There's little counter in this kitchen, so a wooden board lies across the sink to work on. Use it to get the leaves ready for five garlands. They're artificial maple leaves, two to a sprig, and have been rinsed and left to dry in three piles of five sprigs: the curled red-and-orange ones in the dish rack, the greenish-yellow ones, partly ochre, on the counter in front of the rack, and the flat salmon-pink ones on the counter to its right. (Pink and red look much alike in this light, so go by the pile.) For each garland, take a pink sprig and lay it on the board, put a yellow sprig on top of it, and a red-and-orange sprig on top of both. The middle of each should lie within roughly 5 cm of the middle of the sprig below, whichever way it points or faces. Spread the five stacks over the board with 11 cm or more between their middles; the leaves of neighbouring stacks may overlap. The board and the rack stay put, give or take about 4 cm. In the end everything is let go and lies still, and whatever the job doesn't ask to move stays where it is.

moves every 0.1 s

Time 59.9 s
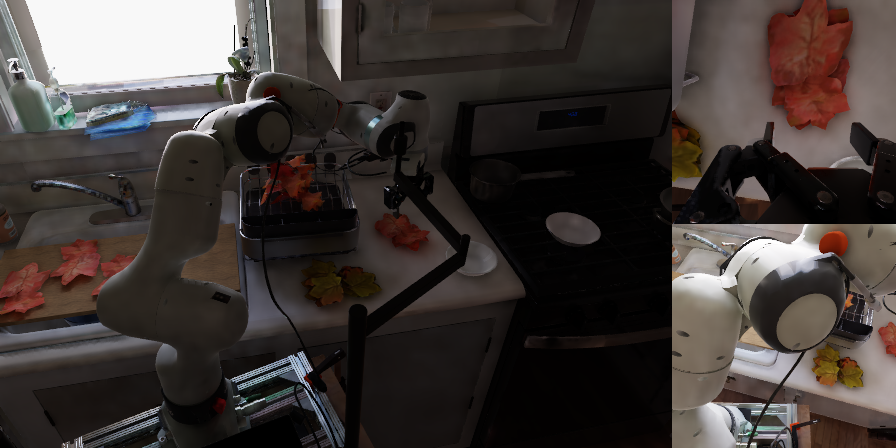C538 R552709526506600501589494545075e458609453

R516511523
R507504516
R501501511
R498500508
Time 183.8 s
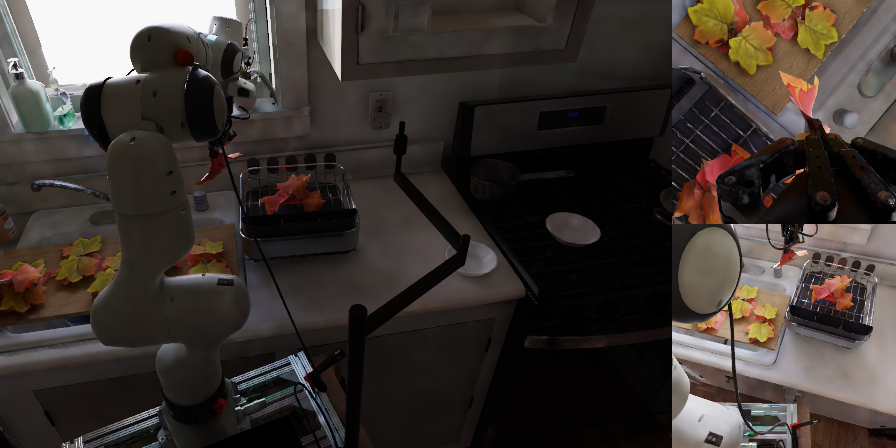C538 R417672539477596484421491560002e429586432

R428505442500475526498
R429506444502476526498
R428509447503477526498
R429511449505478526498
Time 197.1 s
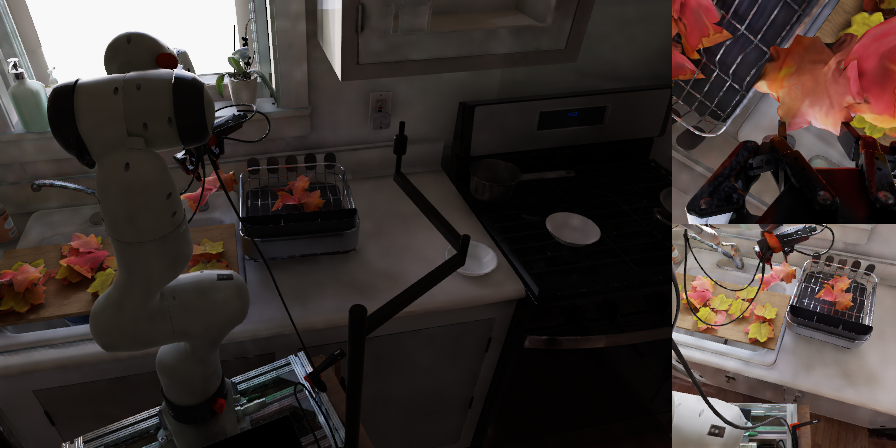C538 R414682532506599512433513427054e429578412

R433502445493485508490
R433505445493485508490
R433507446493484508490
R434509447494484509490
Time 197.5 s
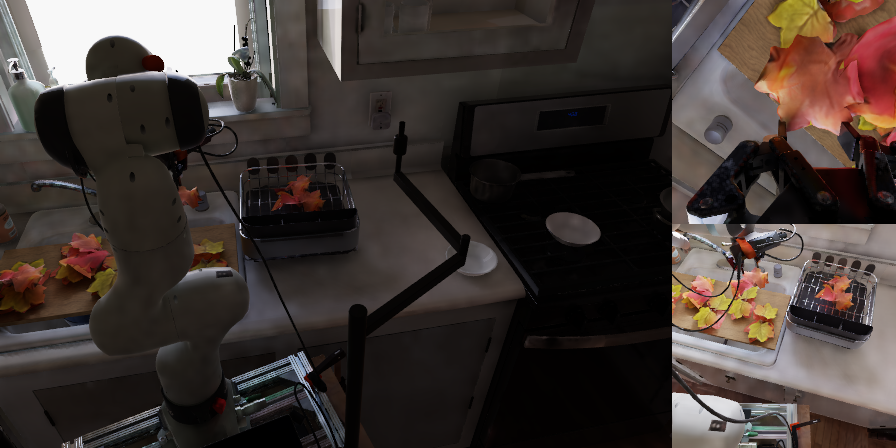C538 R391685517496600505445502417054e428577407

R435511449494484509490
R437513453496485509490
R439516457497485509490
R444521461498487508490
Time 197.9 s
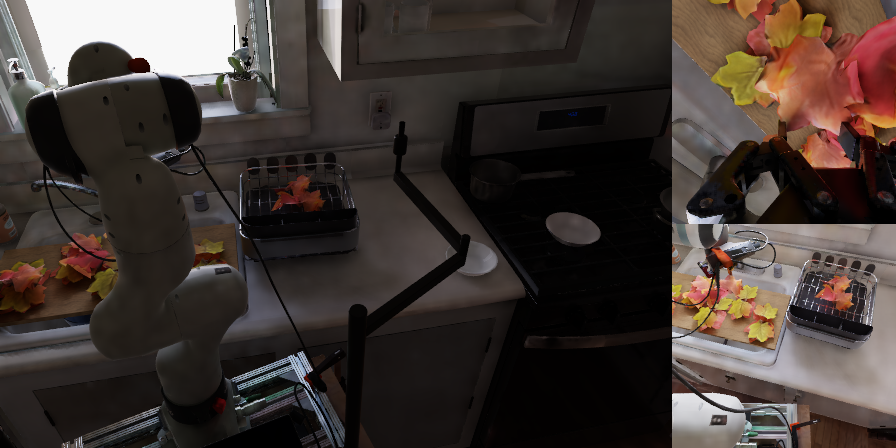C538 R371691502486599498459492409054e426577405

R449525465499489507490
R458532473499493505490
R465537480500495504490
R476538489500497502490
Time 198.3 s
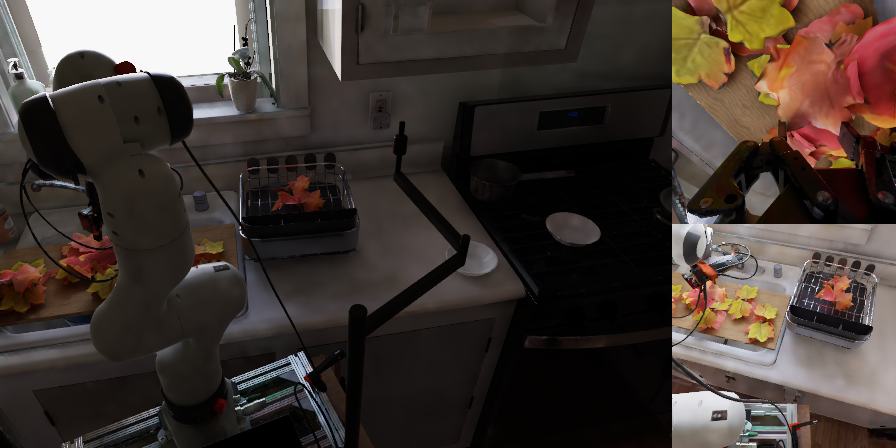C538 R358700492481598496467489406054e423577406

R485536495
R492530500
R495523503
R496516504
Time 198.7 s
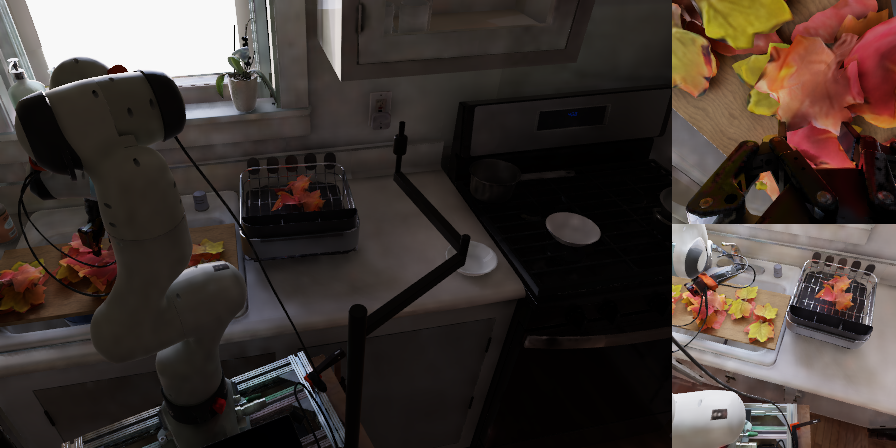C538 R356710491481598495467489406054e419579411

R496512503
R496506503
R496502502
R496499502
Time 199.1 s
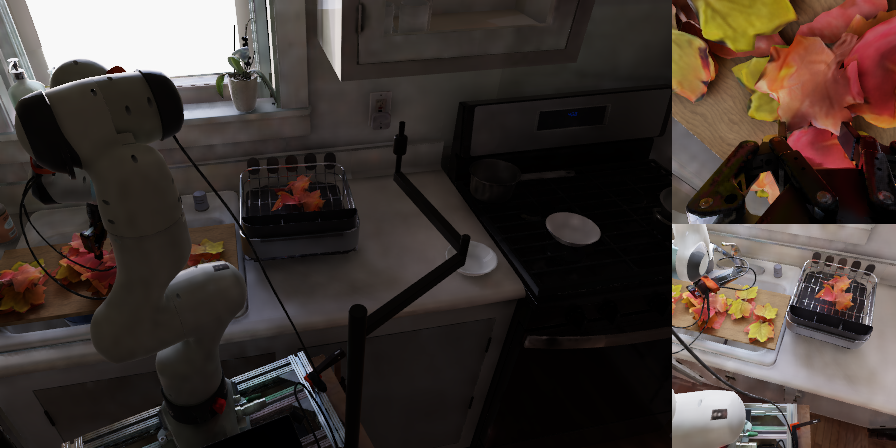C538 R356713491481598495467489406054e418579413

R496498502
R496498502500499501514
R496498502500499501514
R496498502500499501514
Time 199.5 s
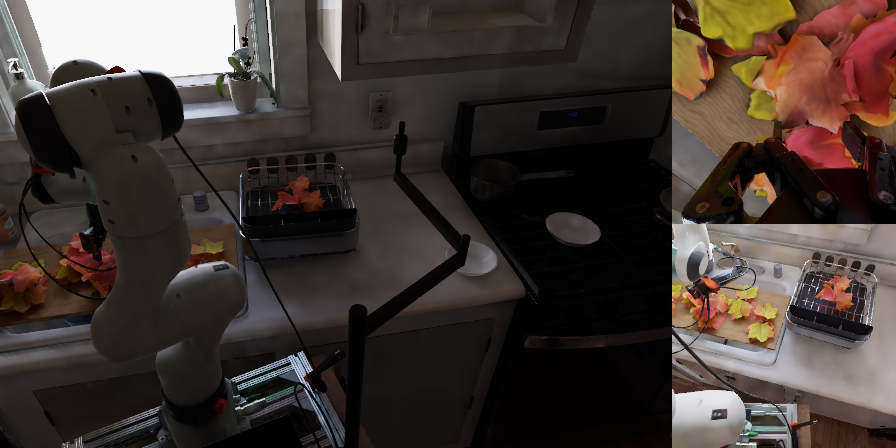C538 R355713491481598495468489406061e418579413

R497498502500499501506
R498499503
R499499503
hold
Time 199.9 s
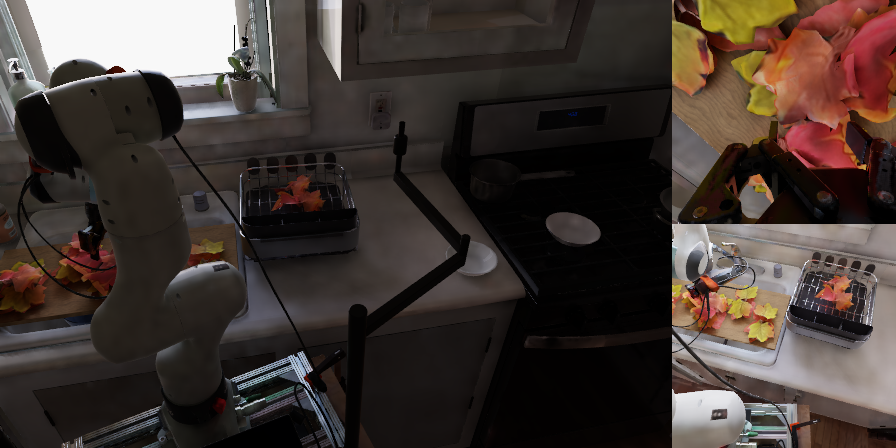C538 R354712491480598495469489406068e418579413

hold
hold
hold
hold
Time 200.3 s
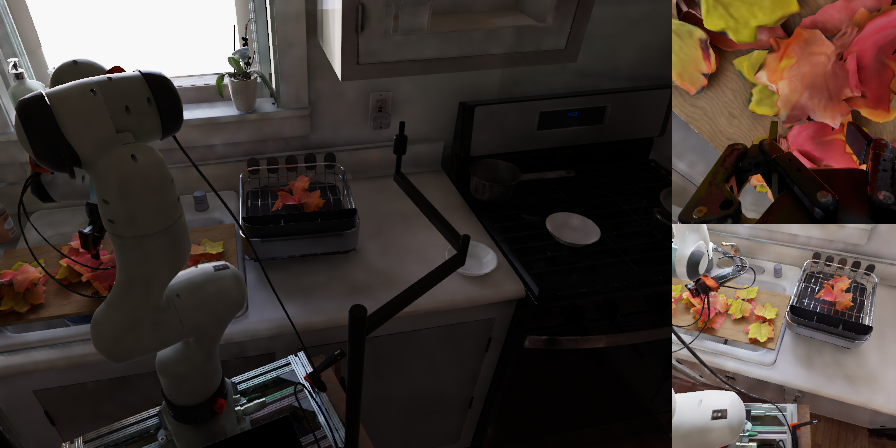C538 R355712492480598495469489406068e418580413

hold
hold
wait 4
R502493499
R503487499
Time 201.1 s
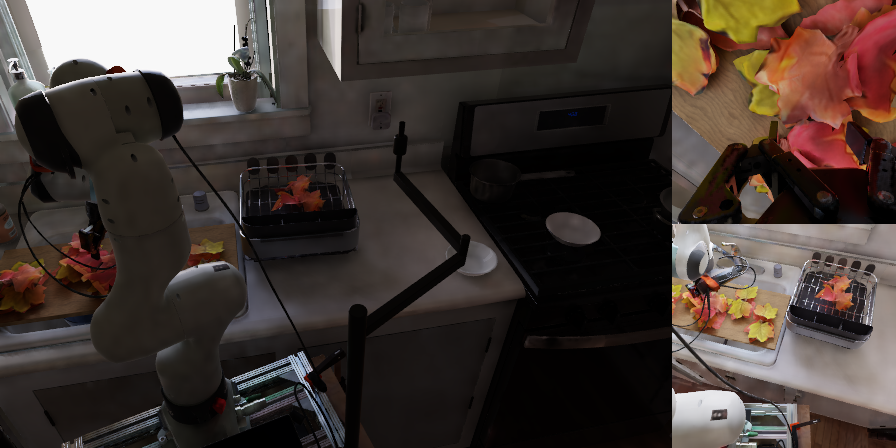C538 R354712492480598495469489406068e418580413

R507474501
R511462501500501500500
R522454507500503498500
R531451512500505497500
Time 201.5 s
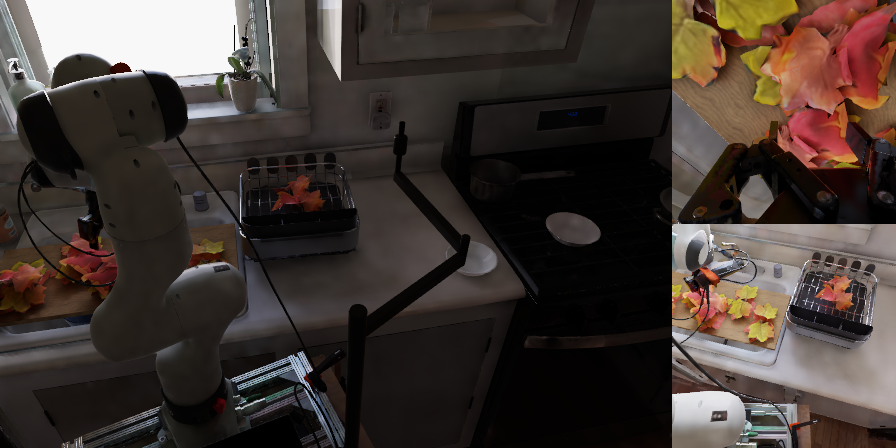C538 R356704493479598494468487406068e421578410

R544455520500510494508
R553461526499514493508
R560470532498521490506
R564476536497526488500
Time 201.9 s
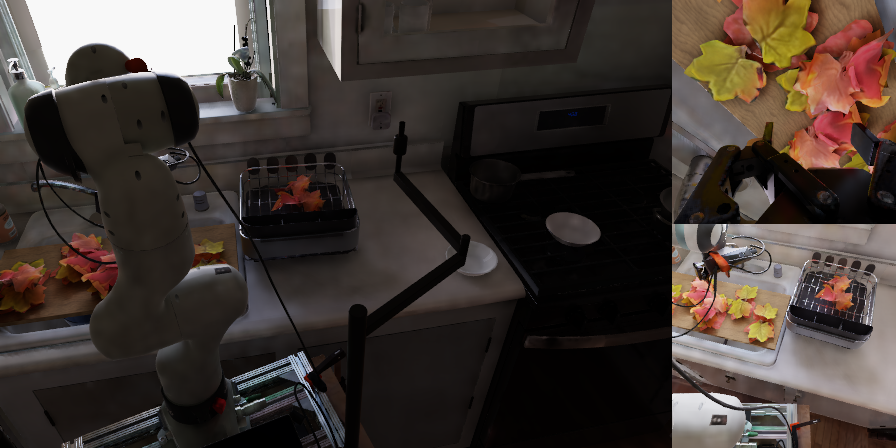C538 R370692502483598494455487412076e426577406

R567483540497530486500
R568487543497532484500
R568492547498534483500
R569495551498536483500
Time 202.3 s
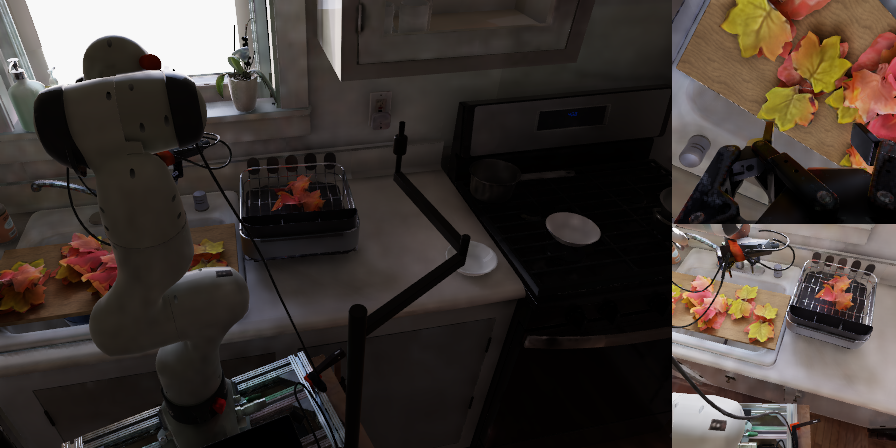C538 R391687514494600495429492430076e427578410

R569499553499536483500
R570500554500537483500
R571502555502537482500
R571503556503537482500
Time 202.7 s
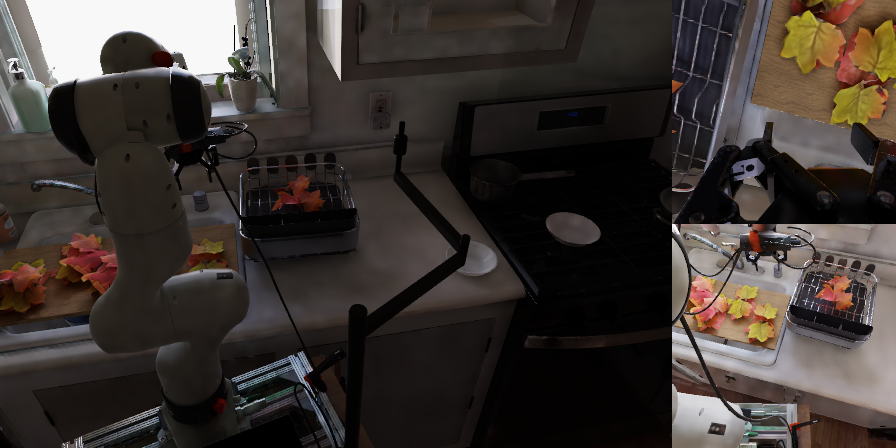C538 R412686528505600495409503460076e426581419

R572503557504537482500
R572503557505537482500
R573503558506537481500
R573503558507537481500
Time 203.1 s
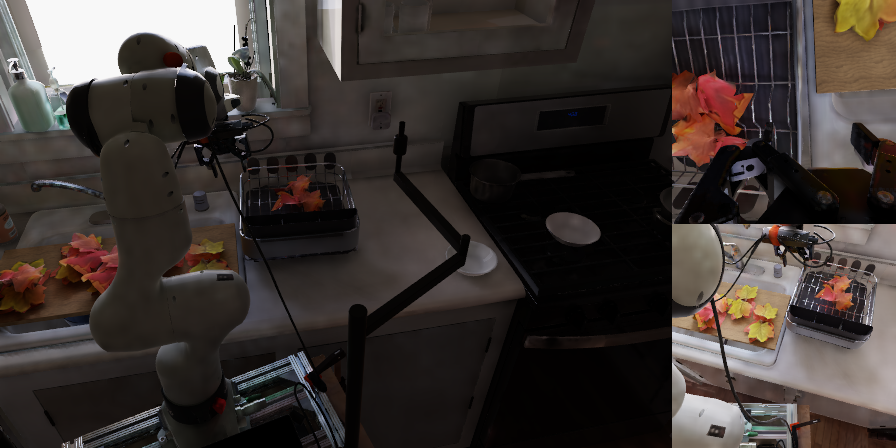C538 R433687543518598496402518495076e426586432

R572502559508536481500
R572502559509535481500
R571501559509531483500
R571500559508526484500
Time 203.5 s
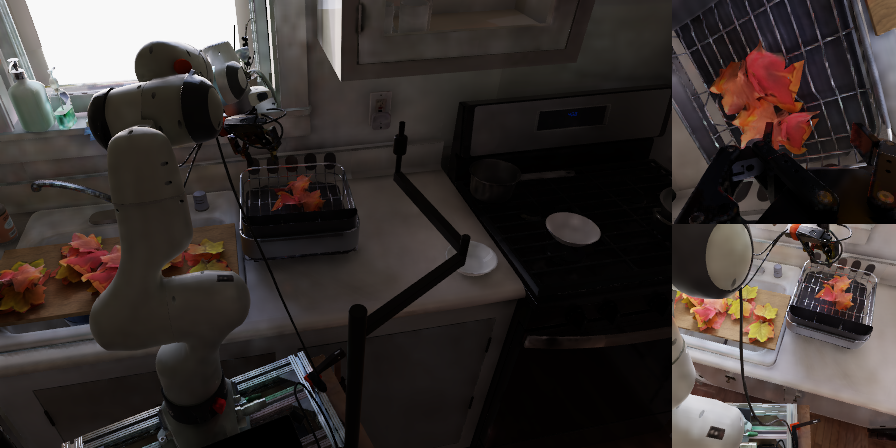C538 R454688558529596495409529529076e426595445

R563500553506519487500
R554499548504513490500
R538499538503508492500
R526498531502506494500
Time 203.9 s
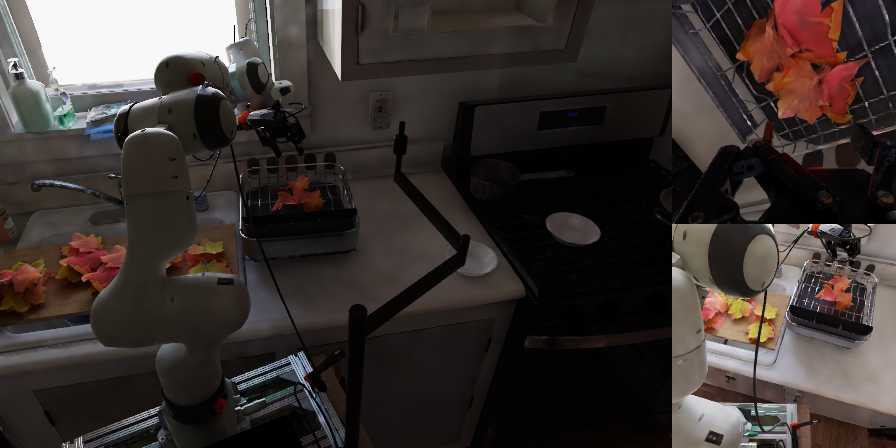C538 R470689570535593495415534540076e428605456

R512498521502504496500
R504497514501503497500
R500497509501502497500
R498496506501502498500
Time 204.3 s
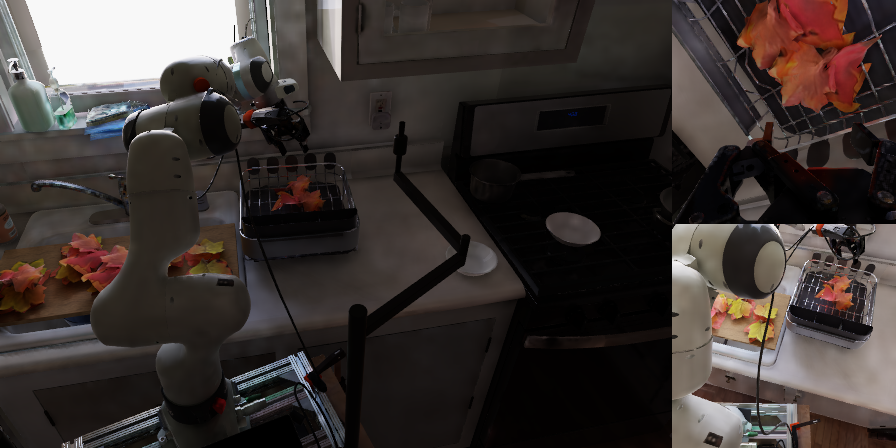C538 R473689573536593495416535542076e429610459

R499497505
R499497504
R499498503
R499499502
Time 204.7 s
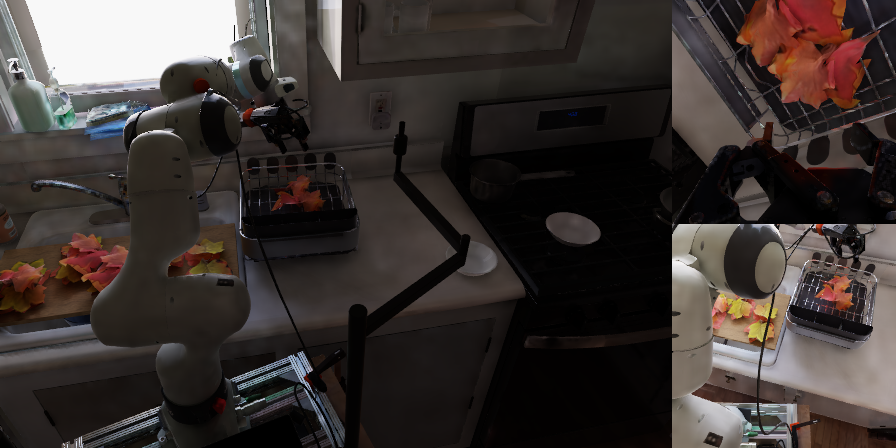C538 R473688574537593495417535543076e429610460

hold
hold
hold
hold
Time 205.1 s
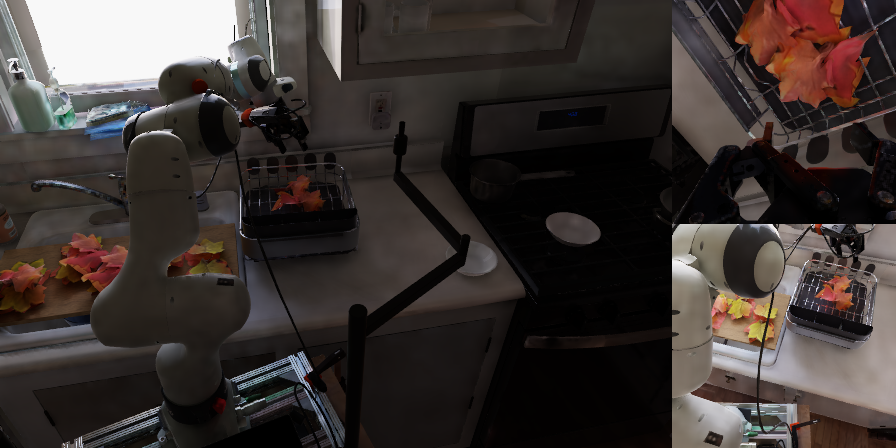C538 R472688575538592495417536543076e429611460

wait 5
R503506498
R507512498
R512524498499501503500
R517534498499502505500
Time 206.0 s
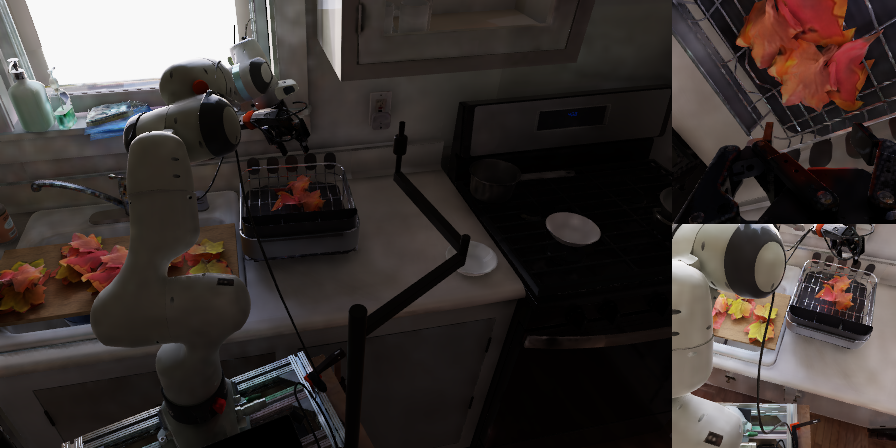C538 R474691573537593493418536544076e429612461

R519541499499502505500
R519543501500501505500
R514538503501499504500
R510532504501497503500
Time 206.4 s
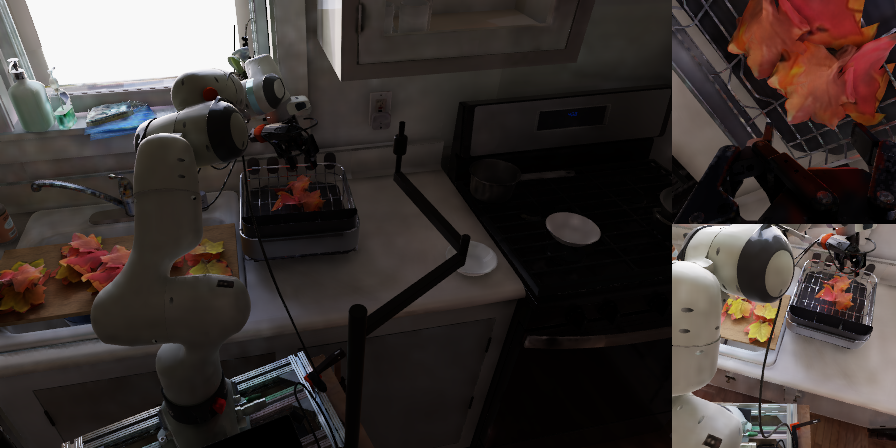C538 R479702572534593490419535547076e432616463

R506524504502497503500
R504518503502496502500
R502512503502497502500
R500507503501497502500
